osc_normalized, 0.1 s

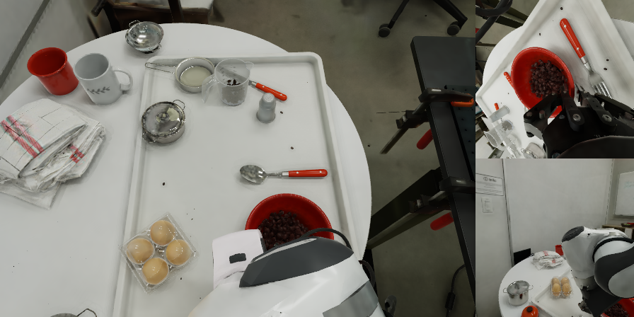R 516 225 47, -20 -35 -91, 46 79 -40, 16. Camera 567 308 645, 2 -45 -89, -100 -5 0

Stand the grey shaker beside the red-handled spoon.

[0.002, 0.005, 0.012, 0.000, 0.000, 0.000, 0.29]
